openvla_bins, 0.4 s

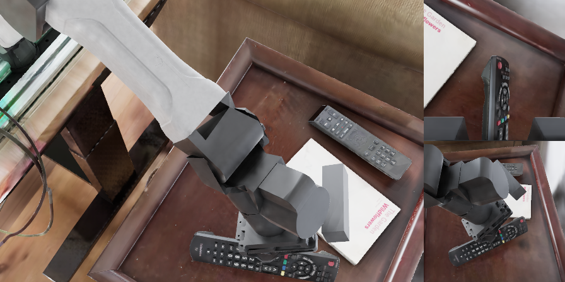R 76 156 696, 43 60 68, -15 79 -60, 16. Camera 1025, 0 -40 -92

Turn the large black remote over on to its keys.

128 131 126 179 146 140 0
